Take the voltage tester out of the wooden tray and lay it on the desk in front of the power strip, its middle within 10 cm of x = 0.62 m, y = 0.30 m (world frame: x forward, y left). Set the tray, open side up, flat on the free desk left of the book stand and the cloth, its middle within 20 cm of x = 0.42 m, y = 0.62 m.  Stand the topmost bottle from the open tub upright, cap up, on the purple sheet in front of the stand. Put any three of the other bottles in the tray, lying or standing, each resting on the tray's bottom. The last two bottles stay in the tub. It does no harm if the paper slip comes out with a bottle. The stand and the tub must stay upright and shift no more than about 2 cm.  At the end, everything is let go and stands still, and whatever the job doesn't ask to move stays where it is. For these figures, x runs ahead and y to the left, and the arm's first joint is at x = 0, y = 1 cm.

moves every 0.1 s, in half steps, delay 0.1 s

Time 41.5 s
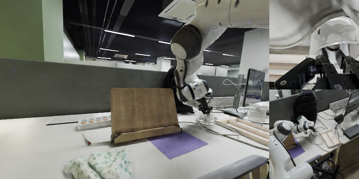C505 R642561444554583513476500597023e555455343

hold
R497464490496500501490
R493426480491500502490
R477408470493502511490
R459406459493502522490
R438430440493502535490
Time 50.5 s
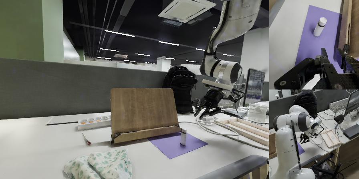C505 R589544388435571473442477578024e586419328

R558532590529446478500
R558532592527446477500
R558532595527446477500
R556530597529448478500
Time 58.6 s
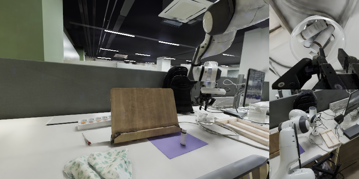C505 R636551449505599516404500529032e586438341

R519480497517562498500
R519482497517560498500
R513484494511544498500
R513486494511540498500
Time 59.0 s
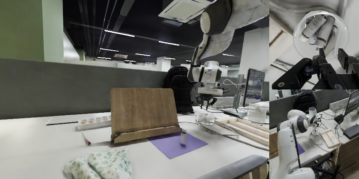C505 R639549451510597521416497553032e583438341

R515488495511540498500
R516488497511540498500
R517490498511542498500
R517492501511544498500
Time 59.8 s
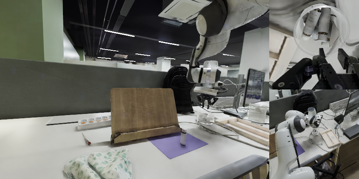C505 R643547452517595524436492577032e580438341

R506496498503508497500
R507496496503508497500
R505494496503508497500
R503496497503506497500
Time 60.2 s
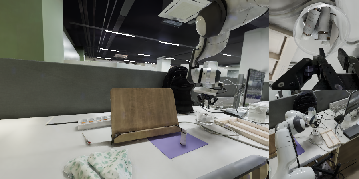C505 R643547452518595525438491578032e579439341

hold
hold
hold
hold
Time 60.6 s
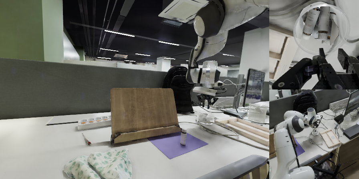C505 R643547452519595525440491579032e577439341

hold
hold
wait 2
R501506504504502505500
R505512509508504509500
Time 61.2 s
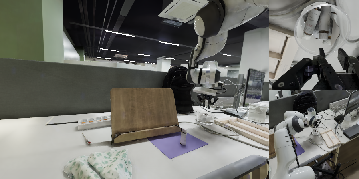C505 R644547451519595526440491580032e578439341

R507520505506506513500
R505526503506506516500
R505534503506502513500
R502538509505500509500
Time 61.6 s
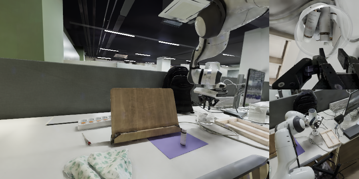C505 R644550451516595527445486582032e579440342

R499542511502496506500
R496542511503494503500
R496532517503494503500
R499528517503494503500
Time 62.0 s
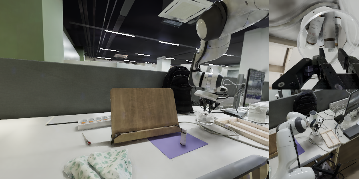C505 R645555450515595527446485583032e581442342

R500522518503494503500
R500518518503494503500
R500516518503494503500
R499516517503494503500
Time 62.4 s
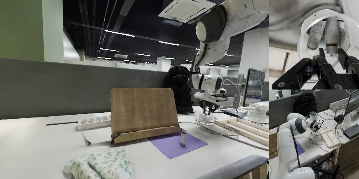C505 R644559449515595527447485583032e581444343

R496514511501494504500
R497512505498494504500
R497508508498494504500
R497504508498494504500
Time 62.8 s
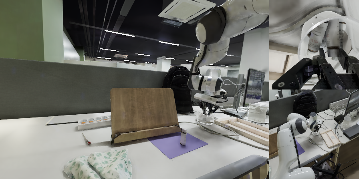C505 R644560449515595526447485583032e581445344

R497504508498494504500
R497504508498494504500
R497504508498494504500
R497504508498494504500
R497504508498494504500
R500502506500496503469
R501500504501498502469
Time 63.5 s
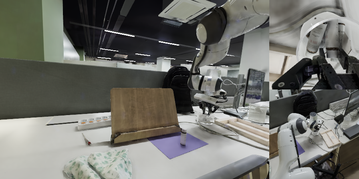C505 R644561450513596526445485582030e582445344

R500500503500498500472
R498500501500500500479
R499500498500500500479
R500500500500500500479
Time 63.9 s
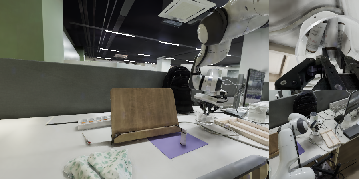C505 R644561450512596526445484582022e583445344

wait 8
R500486494497500500490
R502472490496500501490
R505452490494500502490
R508432488494502502490
R510392487494502502490
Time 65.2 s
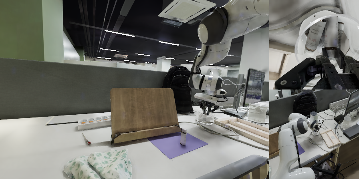C505 R644559450511596525443485581022e583444343

R510364484494504502490
R516374479493496501490
R522398473490488501490
R528444455482476500490
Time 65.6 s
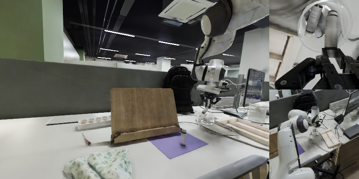C505 R647544451510597524441487580022e585438341

R534482442474466501490
R541502431469460500490
R542510430469458500490
R539510435467456502490
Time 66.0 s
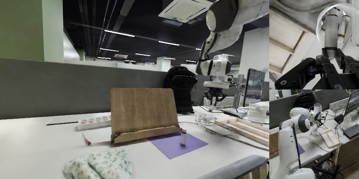C505 R652540443507599513429496570022e588435339

R536512438467454502490
R536516443466454500490
R537518445467454499490
R537520445467454499490
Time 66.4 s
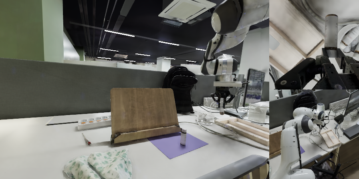C505 R658542432505600497415506552022e593436339

R540520445466454500490
R540518445466454500490
R540516445466454500490
R541516446466454500490
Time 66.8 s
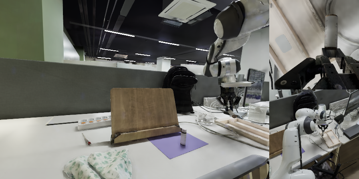C505 R664545422508598481405513529022e596440340

R538516446466456500490
R525512465477468501490
R524510469479470500490
R521508472480472501490
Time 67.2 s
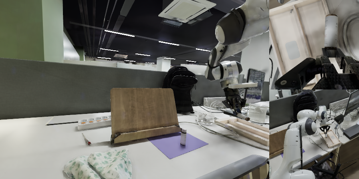C505 R670547414512594469401515507022e598444341

R521504472479474500490
R516504479484480500490
R514502483487482500490
R513502484489484499490
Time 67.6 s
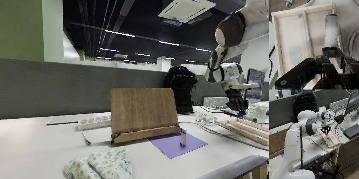C505 R673549410516591462401515494022e599446341

R511500485489486499490
R510500484489486499490
R508500485489486499490
R510500484489488499490
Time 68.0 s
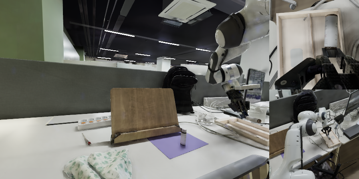C505 R675549407519589459402514486022e599447341

R507500486492490499490
R503498492493494498490
R502496496
R500496497
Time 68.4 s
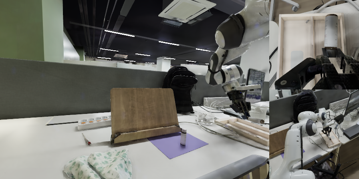C505 R676550405520588457403513481022e599447342

R500496500
R500496500
R500496500
R500496500
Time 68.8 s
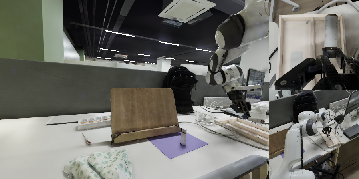C505 R676550405520588456403513481022e599447342

hold
hold
hold
hold
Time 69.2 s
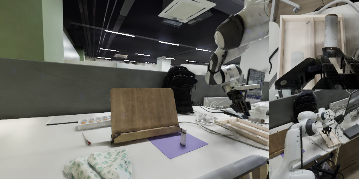C505 R676549405521587456403513480022e599448342

hold
hold
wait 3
R502524506505498506490
R506550510509498513490
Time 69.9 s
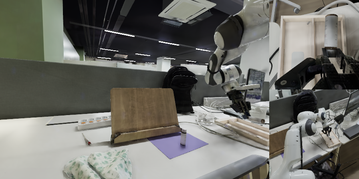C505 R676549405522587455403514480022e599448342

R506572510510496521490
R506586513512498524490
R506570516513498521490
R503560519511500516490
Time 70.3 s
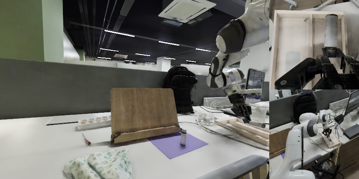C505 R677557404516588456403507478022e602452342

R498552523512500514490
R495538525511500509490
R495538522509500508490
R497536521510502505490
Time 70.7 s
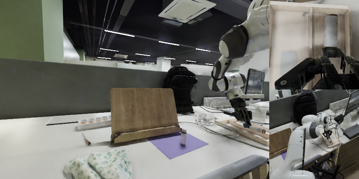C505 R677563404513589457403503477022e605456342

R496536520510502505490
R497530518510502505490
R497528518510502505490
R498528520510504505490
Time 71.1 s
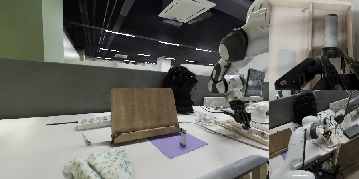C505 R677567404513589457403503477022e605459342

R498524520510504505490
R495518512508504506490
R491512508505504509490
R490508506505504509490
